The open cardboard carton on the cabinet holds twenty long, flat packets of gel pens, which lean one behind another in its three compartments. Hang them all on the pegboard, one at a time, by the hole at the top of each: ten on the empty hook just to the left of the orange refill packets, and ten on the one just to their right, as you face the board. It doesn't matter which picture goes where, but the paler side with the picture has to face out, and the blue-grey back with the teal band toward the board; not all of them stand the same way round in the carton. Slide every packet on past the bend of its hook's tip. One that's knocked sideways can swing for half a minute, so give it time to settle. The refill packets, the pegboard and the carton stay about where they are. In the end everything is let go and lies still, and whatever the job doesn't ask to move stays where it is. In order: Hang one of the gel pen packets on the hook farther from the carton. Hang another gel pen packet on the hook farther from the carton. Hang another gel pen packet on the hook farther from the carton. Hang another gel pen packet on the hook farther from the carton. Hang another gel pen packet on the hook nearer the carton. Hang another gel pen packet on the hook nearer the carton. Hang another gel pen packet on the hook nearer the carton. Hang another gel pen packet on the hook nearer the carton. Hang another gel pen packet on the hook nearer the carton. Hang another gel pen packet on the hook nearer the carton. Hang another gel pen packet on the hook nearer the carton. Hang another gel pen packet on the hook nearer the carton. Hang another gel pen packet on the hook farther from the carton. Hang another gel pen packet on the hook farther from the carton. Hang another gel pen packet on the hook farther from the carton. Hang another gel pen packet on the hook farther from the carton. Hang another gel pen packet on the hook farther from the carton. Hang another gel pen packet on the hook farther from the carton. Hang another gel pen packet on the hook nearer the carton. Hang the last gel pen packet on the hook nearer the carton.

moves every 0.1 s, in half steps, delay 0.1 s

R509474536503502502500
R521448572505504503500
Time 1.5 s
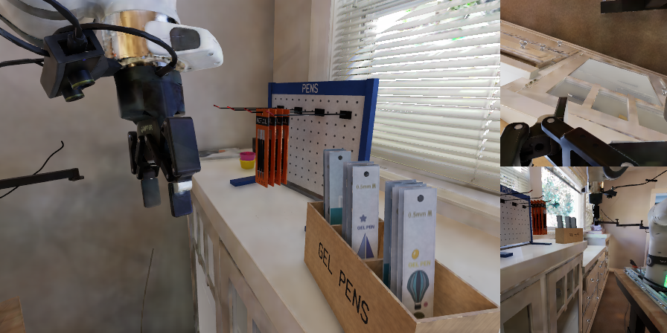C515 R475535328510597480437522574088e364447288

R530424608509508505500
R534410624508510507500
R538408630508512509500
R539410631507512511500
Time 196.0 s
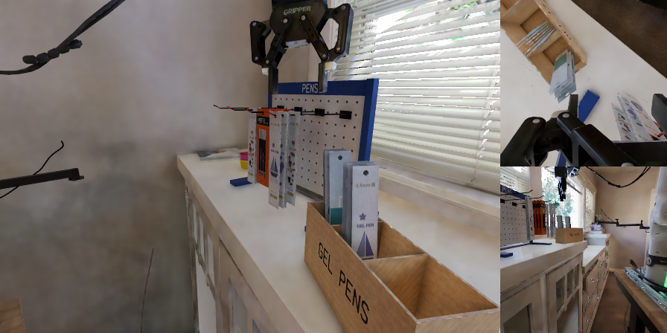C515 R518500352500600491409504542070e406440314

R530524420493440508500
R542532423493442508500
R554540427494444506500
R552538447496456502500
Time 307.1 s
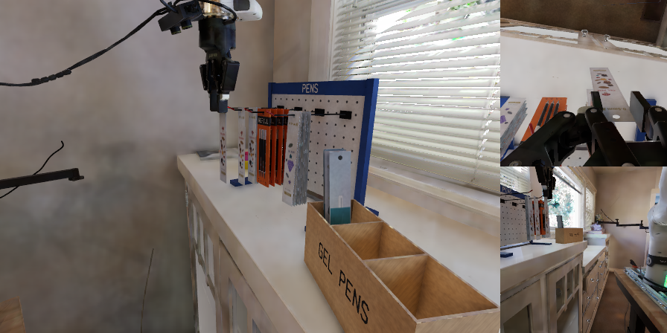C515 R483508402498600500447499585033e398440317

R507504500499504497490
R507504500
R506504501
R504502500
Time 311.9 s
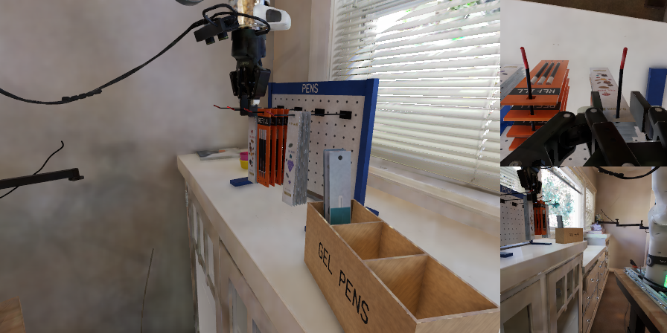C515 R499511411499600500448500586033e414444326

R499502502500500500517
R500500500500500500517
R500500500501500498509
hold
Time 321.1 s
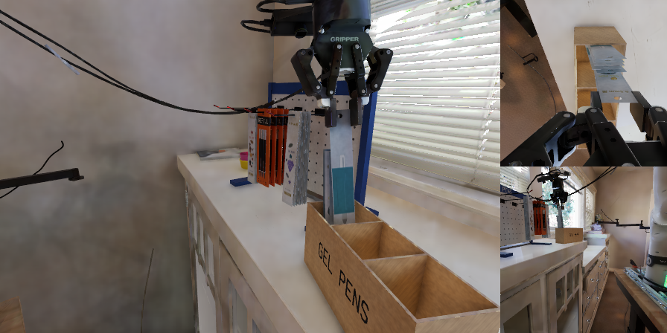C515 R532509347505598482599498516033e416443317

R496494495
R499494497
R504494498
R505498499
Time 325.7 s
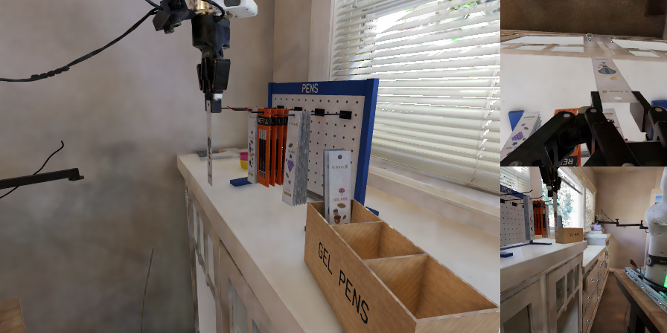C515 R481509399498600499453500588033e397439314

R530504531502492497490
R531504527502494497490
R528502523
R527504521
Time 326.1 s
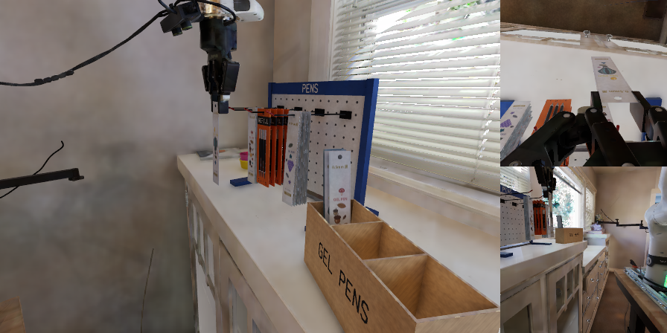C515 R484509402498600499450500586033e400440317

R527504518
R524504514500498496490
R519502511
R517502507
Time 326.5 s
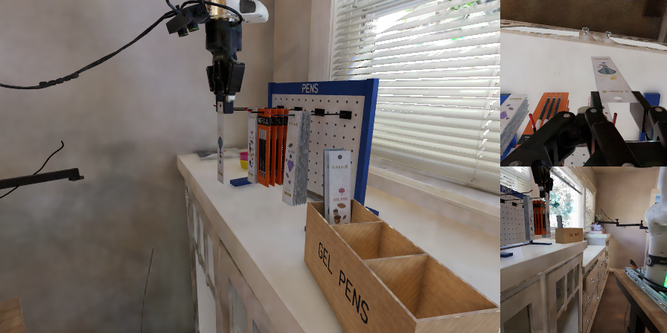C515 R486509404498600500449499586033e402440319

R513502505
R511502502
R511502502
R509504501
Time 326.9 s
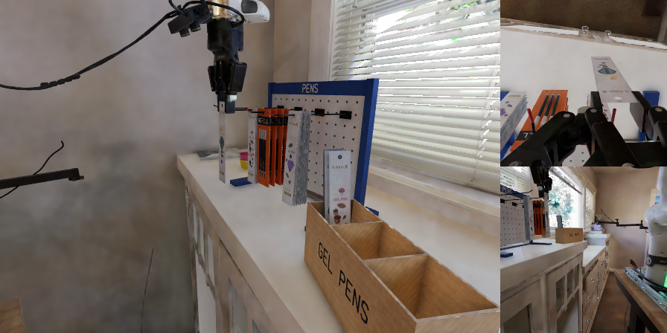C515 R486509404498600500449499586033e403440319

R509504501
R509504501
R507502500
R505502499
R504502498
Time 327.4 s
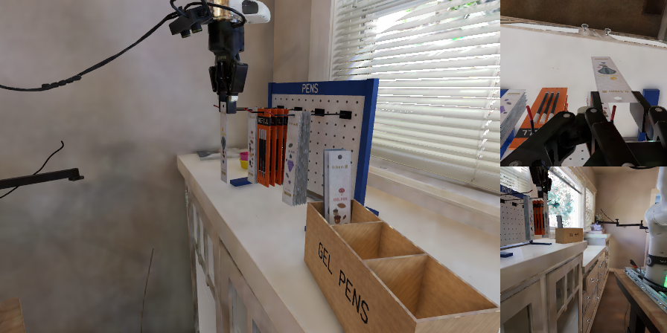C515 R487509405499600500448500586033e403440319

hold
hold
hold
hold
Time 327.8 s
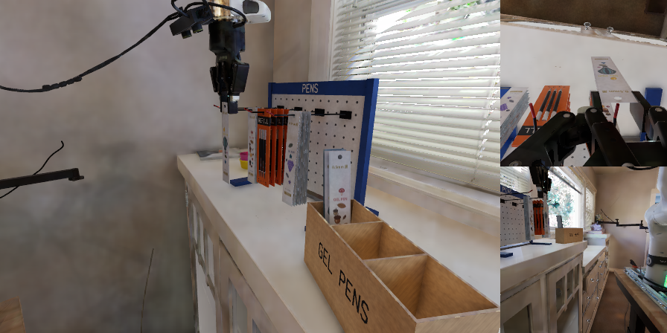C515 R488509405500600500448500586033e403441319

hold
R502500504
R508500507
R511500509
R513500510
R511498509
R509496508
R506494506
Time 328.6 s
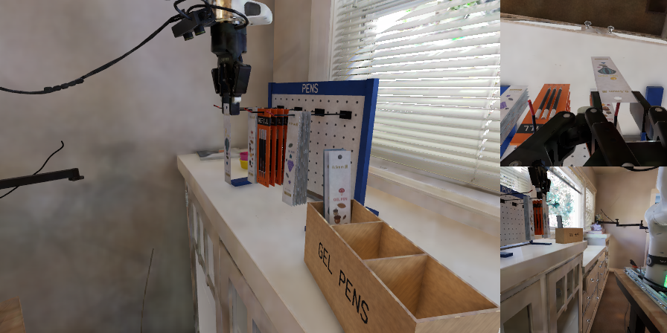C515 R489510405500600499448501586033e404441320

R506494506
R504494505
R504494505
R502496504
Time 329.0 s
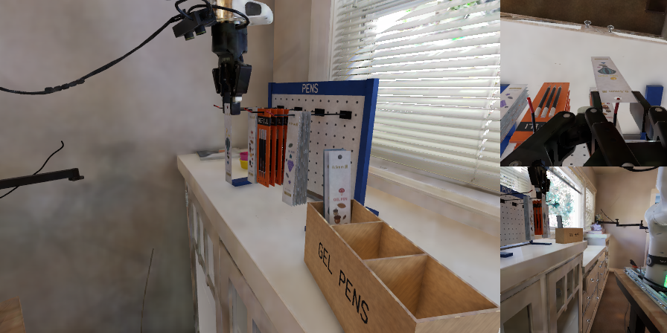C515 R489510406501600500448500586033e404441320

hold
hold
hold
R497498498
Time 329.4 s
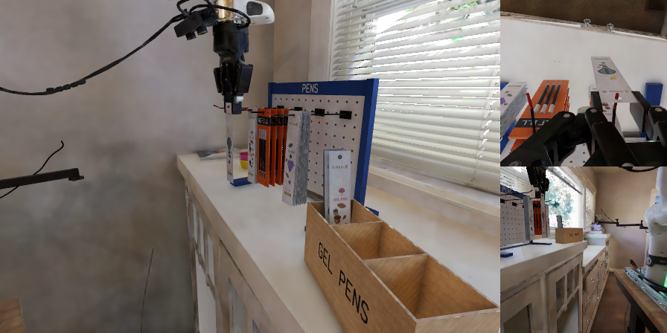C515 R490510406501600500448500586033e405441321

R498498496
R498498496
R498498496
R497498498
hold
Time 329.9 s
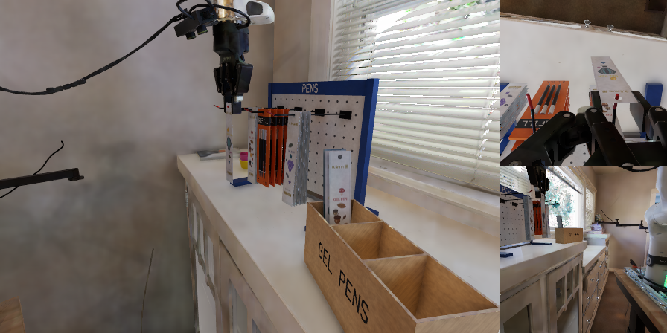C515 R490509406500600500449500586033e405441321

hold
R505502503
R510508506
R517512510
R522514513
R526514515
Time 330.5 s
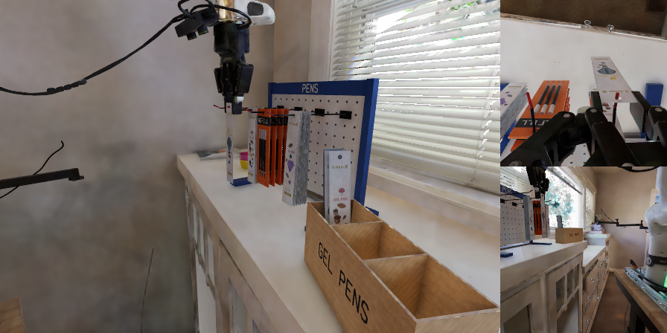C515 R491510407500600499449501586033e406441322

R528512516
R529508514
R527506513
R527506513
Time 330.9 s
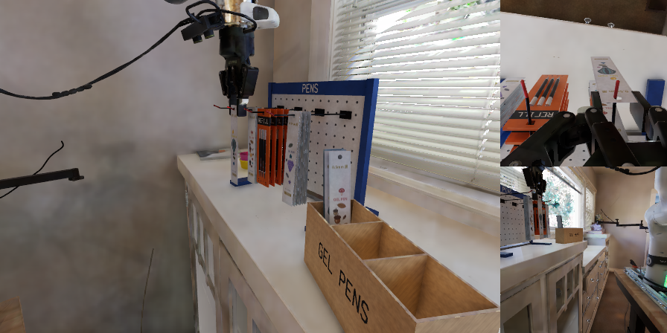C515 R493511409500600499449501586033e409442324

R525506512
R521504508
R516504505
R511504502
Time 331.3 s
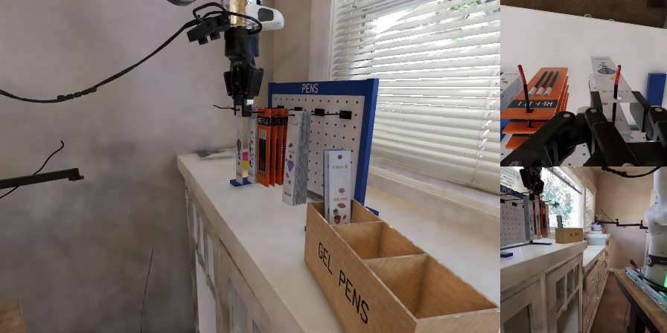C515 R496511410500600499449501586033e410443325

R507502500
R505502499
R505502499
R503502499
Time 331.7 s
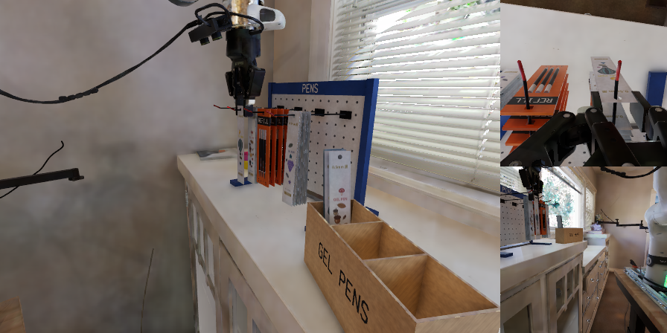C515 R496511410500600499449501586033e411443326

hold
hold
hold
hold
R500500500502498501517
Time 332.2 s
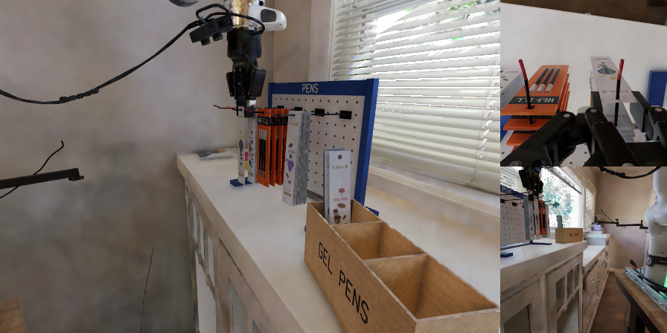C515 R497512410500600499449501586033e411443326

R500500500502498501517
R500500500502498501517
R499500502502500501509
hold
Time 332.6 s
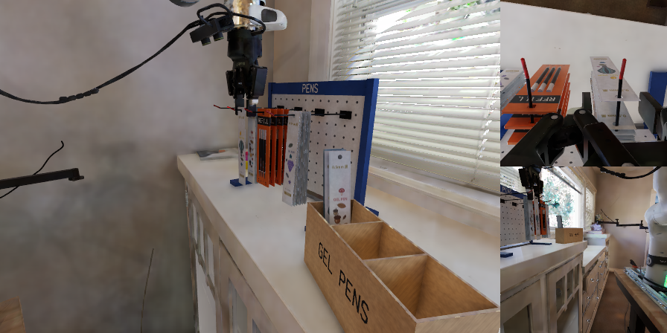C515 R497512410500600499448501586050e411443326

hold
hold
hold
hold
hold
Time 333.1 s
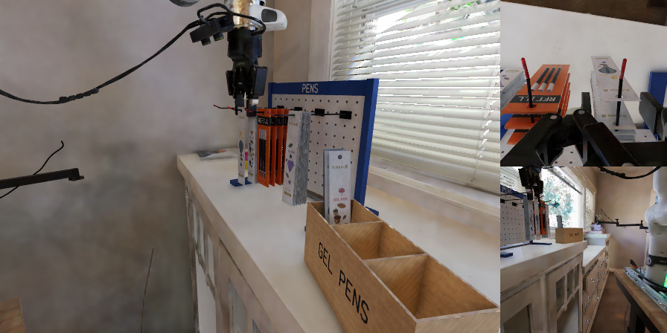C515 R497512410500600499448501586050e411443326

hold
R499480502
R500460500
R500434500
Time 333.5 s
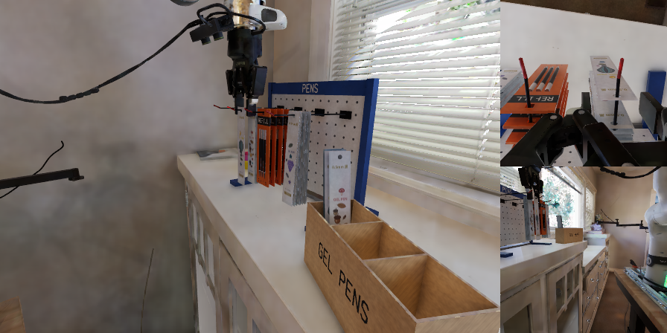C515 R497510411500600500448500586050e411443326

R498416496
R499436469496484502521
R502462441494468503521
R504486417491456504519
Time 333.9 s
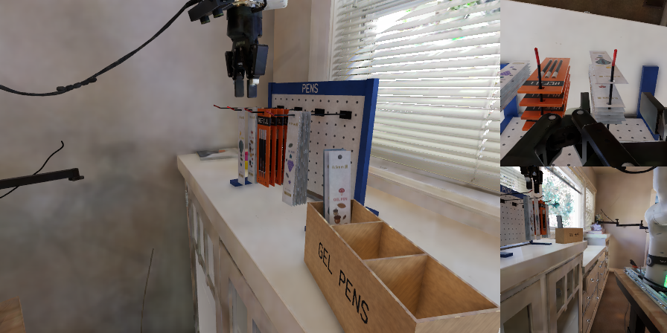C515 R497500408500600500443500582060e411443325

R504496401490452506510
R501500394488450505500
R496502391489448503500
R497504390487446502500
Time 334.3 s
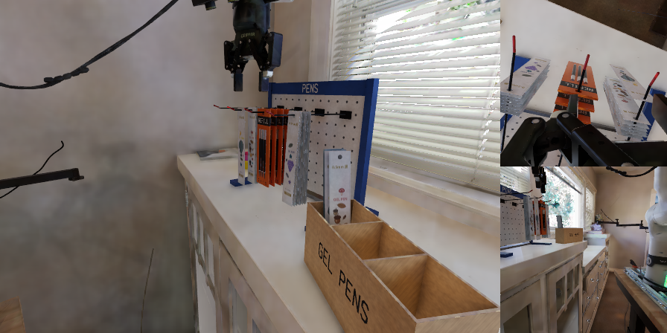C515 R500499396497600497425500566071e410442322

R499506386488446500500
R507508384487446499500
R513512382487446499500
R507510412488462497500
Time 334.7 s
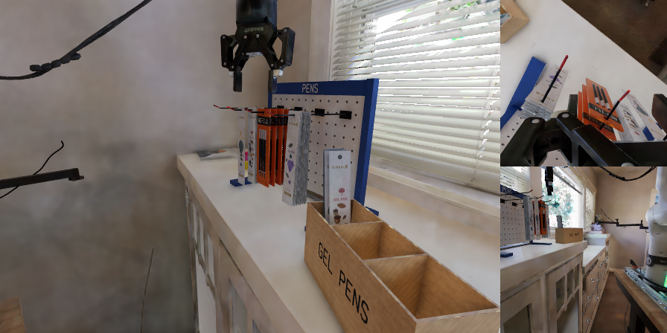C515 R503500382497600494410500544071e407441318

R514514416488462497500
R525516417488460497500
R524516426488466497500
R537520424489466496500
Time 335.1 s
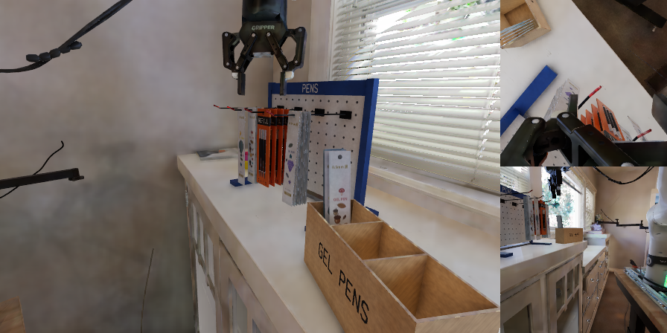C515 R506501372497599490404500526071e406441316

R549524424490464497500
R555526430490464497500
R565530431490466497500
R575534435489468496500
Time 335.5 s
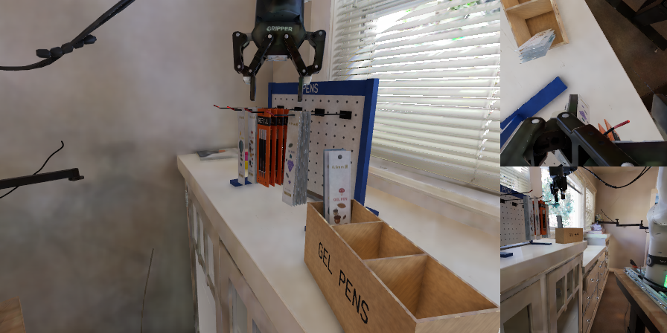C515 R512504362498599488401499510071e408441316

R578534441489470496500
R581536443490470497500
R586534444490468497500
R584530447491470495500
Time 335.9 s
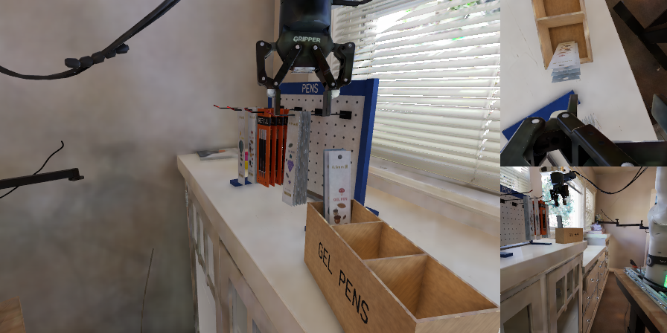C515 R522510354499599485400499496071e412442317

R570536455491476495500
R552540466491482495500
R538542474491488495500
R527534481491490495500
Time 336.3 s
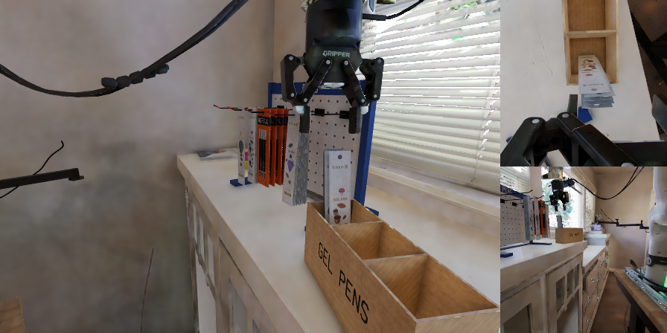C515 R530515349501599484401498487071e417443318

R519532483493494496500
R512528484494494494500
R509526484494496494500
R507524483494496494500
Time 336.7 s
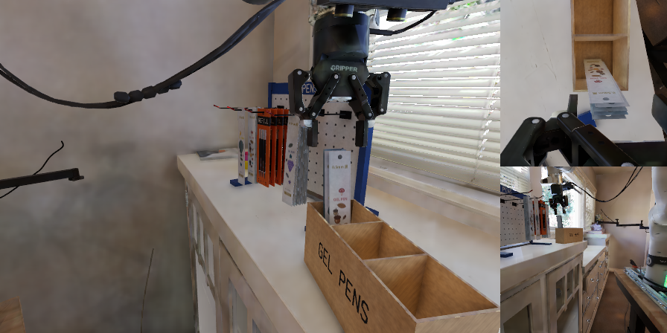C515 R531519348501599484401498485071e418444318

R506524482494496494500
R506524482494496494500
R505524484494496494500
R505518484494496494500
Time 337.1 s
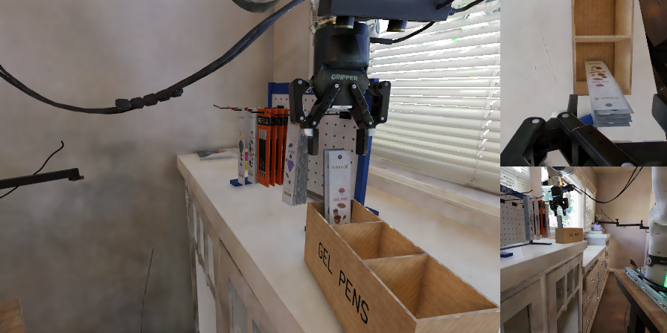C515 R532522348501599484401498485071e418444318

R505512487494496494500
R505508487494498494500
R504504489496498495500
R504504489496498495500
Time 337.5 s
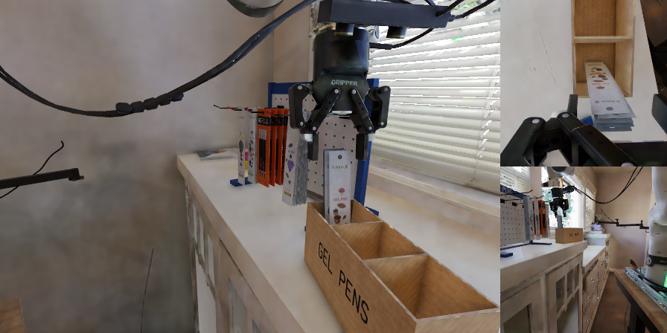C515 R532523347501599484401498485071e418444318

R504504489496498495500
R503504490496498495500
R500502493
R498500496
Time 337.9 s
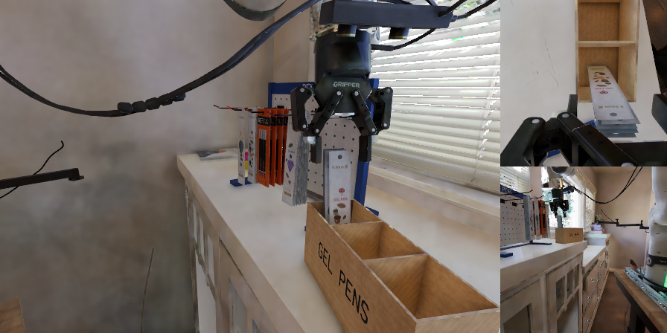C515 R533524346503598482401500484071e418444318

R496496500
R496494500
R495496501
R496498502
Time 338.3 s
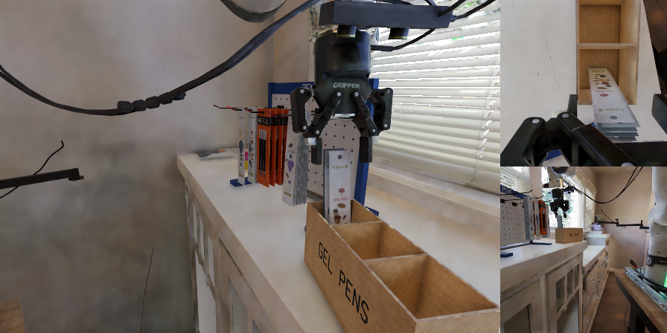C515 R532524346503598482401500484071e418444318

hold
hold
hold
hold
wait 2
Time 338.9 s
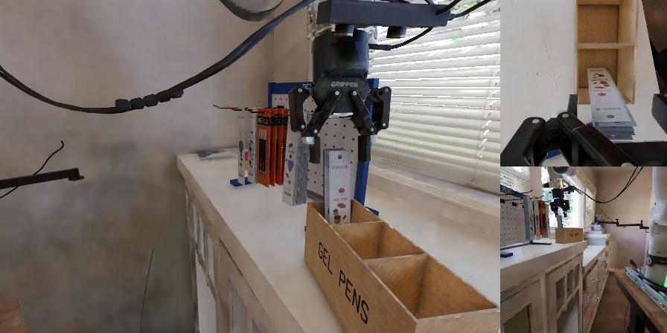C515 R532524346503598482401500484071e417444318

R502500501499500502460
R503500499499500502460
R503500499499500502460
R503500499499500502460
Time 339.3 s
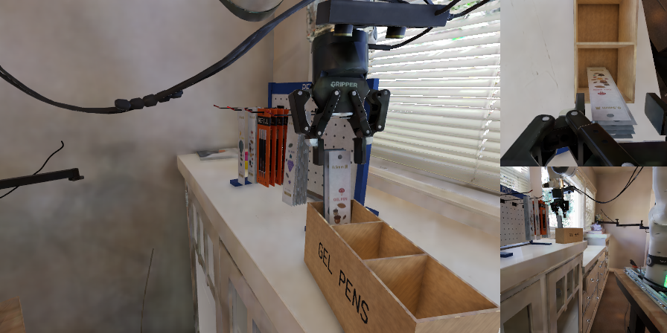C515 R532524346503598482401500484050e417444318

R503500499499500502469
R503500499499500502478
R503500499499500502486
R503500499499500502486
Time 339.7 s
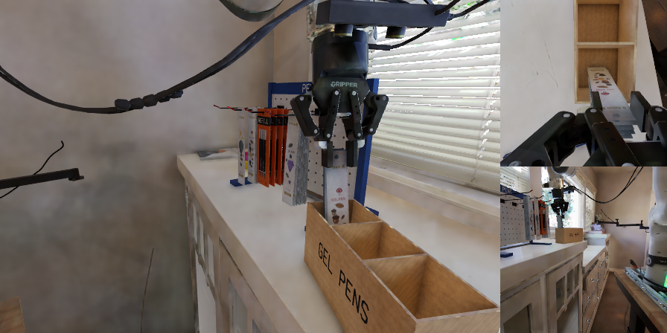C515 R532524346503598482401500484033e417444318

R503500499499500502486
hold
hold
hold
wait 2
